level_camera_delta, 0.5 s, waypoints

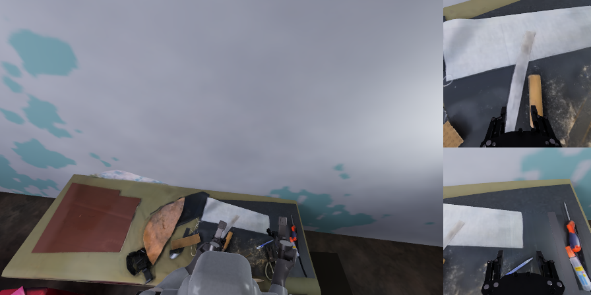R 360 1278 498, 4 73 68, 98 9 -15, 59. L 13 1366 486, 23 80 56, 92 1 -40, 43. Camera 1454, 1 71 70, 100 -1 0

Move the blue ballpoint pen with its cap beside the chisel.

R481547487473557514479 L383440554520491492518
